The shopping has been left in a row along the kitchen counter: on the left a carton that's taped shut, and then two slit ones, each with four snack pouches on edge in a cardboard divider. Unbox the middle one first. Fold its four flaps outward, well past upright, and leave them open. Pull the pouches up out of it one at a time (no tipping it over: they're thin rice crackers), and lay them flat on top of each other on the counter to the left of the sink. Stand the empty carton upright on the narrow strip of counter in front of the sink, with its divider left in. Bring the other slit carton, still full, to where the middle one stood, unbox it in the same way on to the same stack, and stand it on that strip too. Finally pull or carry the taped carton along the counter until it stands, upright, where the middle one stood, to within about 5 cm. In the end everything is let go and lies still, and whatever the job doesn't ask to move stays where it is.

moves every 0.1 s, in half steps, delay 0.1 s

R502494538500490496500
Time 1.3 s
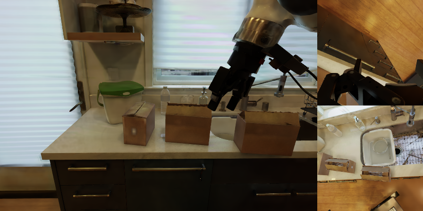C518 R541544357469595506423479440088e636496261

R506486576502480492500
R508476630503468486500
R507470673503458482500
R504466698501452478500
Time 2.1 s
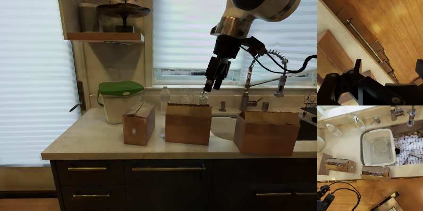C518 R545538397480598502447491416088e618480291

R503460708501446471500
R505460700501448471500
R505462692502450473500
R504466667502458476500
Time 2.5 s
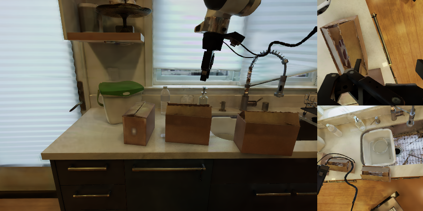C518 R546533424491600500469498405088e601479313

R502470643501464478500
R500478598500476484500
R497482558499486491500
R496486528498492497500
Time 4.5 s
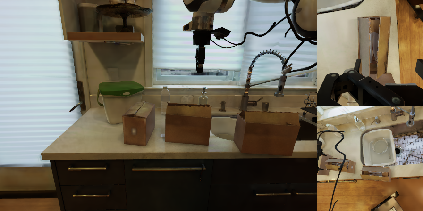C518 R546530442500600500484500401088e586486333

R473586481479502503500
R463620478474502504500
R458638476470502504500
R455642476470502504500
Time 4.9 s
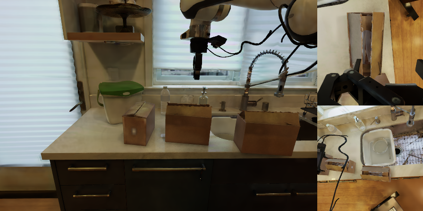C518 R542543439498599488484487402088e584488336

R462624479476502503500
R470606481480502502500
R480588482489500502500
R484580481495500503500
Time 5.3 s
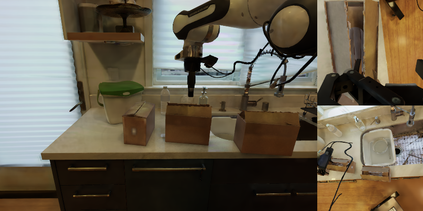C518 R537560435497597475483475405088e580491340

R490568483
R491560482
R494532474496500505500
R491506466490500506500
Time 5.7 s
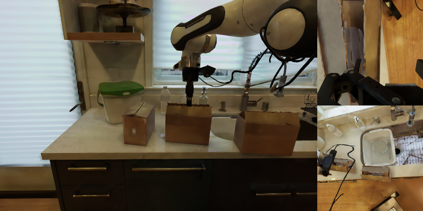C518 R536569434497596472483472405088e580492341

R489484455485500506500
R491474445482500506500
R490478441486500504500
R491486438492500502500
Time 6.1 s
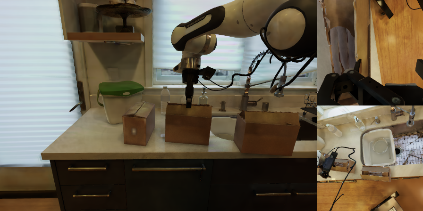C518 R534567428494593465484464408088e580491341

R490514432
R491540422
R491554426
R493558434
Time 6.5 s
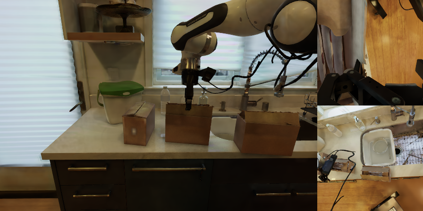C518 R533570421494592462486461409088e581489338

R498516457508504498500
R502474476514506496500
R508432509529506494500
R515406537543504490500
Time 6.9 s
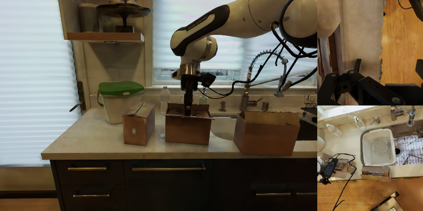C518 R532571418493593464486463408088e583487334

R524422579557504487500
R528446609565504484500
R530478636570504484500
R531502649571502483500
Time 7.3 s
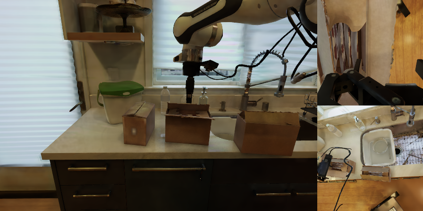C518 R535559434497600493483492402088e586484330

R528516641565502484500
R526518629559502486500
R520536600545502489500
R513552576533500492500
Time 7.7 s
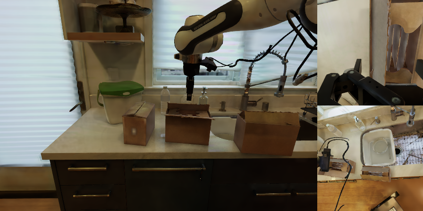C518 R539561455503597522483522404088e586485331

R508562549520500495500
R504564535513500495500
R505536532513500495500
R504506535516500495500
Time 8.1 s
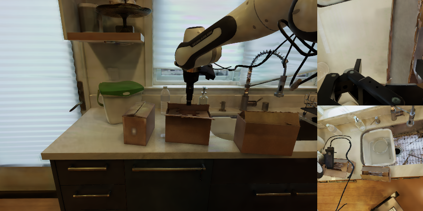C518 R541569461504596528483528406088e584486333

R507482543519500496500
R506470550519500496500
R508478560516500495500
R507492570511500496500
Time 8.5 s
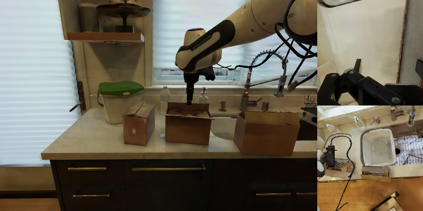C518 R542566466504594533483534407088e583488335

R507528575509500495500
R505558579506498494500
R499570568505498497500
R494570560503496498500
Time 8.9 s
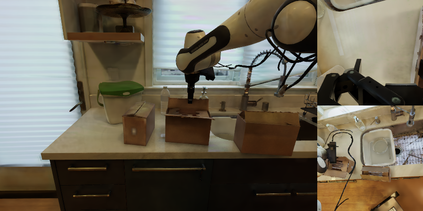C518 R545571475507593535482536408088e581491340

R487520536498496501500
R482472517495494503500
R478418490486510508500
R475386466479526512500
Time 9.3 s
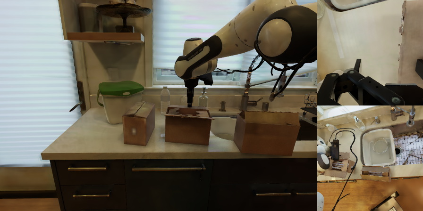C518 R545573479507594533481533408088e579495345

R470392450478552518500
R469410440480572521500
R469438437482588520500
R471460436483594519500
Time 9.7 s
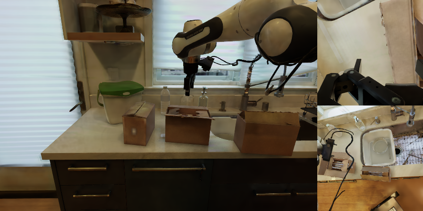C518 R543557472506598520452520415088e579494345

R473470439485598518500
R474474441487602517500
R477474442487602517500
R478472439487604517500
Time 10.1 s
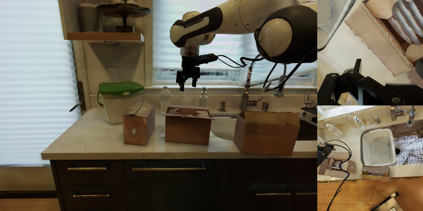C518 R539553463503599510415508447088e578494344

R478470436488604519500
R479466433486602520500
R483470436487590517500
R488476437488578514500
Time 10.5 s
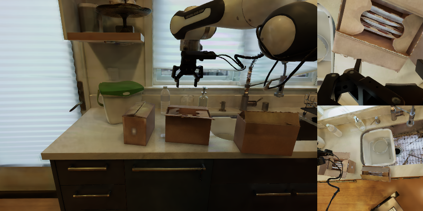C518 R535549457497600504400497494088e579493342

R494488450491554508500
R498498462493532504500
R499504470497516502500
R500506477497510502500
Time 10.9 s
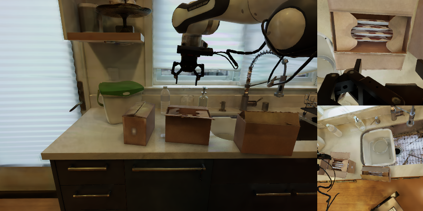C518 R534546453494600502401494514088e580491340

R501506478498508501500
R501504478498506501500
R500502481
R500500488
